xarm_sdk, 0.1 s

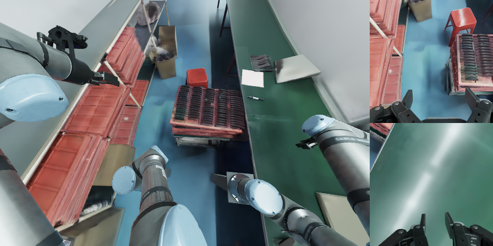R 260 -603 392, 1 -1 -100, 53 -85 2, 35. L 376 372 679, 47 1 -88, 0 -100 -2, 88. Camera 76 4 1009, 39 8 -92, 9 -99 -5
right.set_servo_cartesian([260.4, -603.1, 391.8, 179.0, -0.3, 32.1])
right.set_gripper_position(343)
left.set_servo_cartesian([375.9, 372.2, 679.4, -179.0, -28.3, -0.5])
left.set_gripper_position(850)

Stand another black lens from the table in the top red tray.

right.set_servo_cartesian([229.5, -724.3, 402.4, 179.6, -0.1, 25.2])
right.set_gripper_position(347)
